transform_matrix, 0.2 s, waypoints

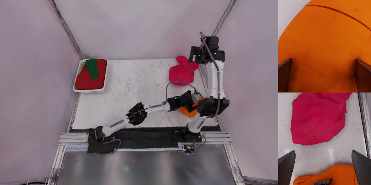R 441 -364 325, 72 -10 -68, -14 -99 0, 85. L 247 -379 65, 31 -85 -42, -94 -34 -1, 86. Camera -166 11 972, 49 2 -87, 0 -100 -3
right matrix: 0.675 -0.139 0.725 0.441 -0.093 -0.990 -0.104 -0.364 0.732 0.003 -0.681 0.325; gripper: 0.085
left matrix: 0.131 -0.942 0.310 0.247 -0.395 -0.337 -0.855 -0.379 0.909 -0.010 -0.416 0.065; gripper: 0.086

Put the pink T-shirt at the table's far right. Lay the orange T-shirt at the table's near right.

right matrix: 0.679 -0.142 0.720 0.440 -0.094 -0.990 -0.107 -0.364 0.728 0.005 -0.686 0.324; gripper: 0.086
left matrix: 0.162 -0.931 0.327 0.250 -0.420 -0.365 -0.830 -0.348 0.893 -0.003 -0.451 0.115; gripper: 0.087
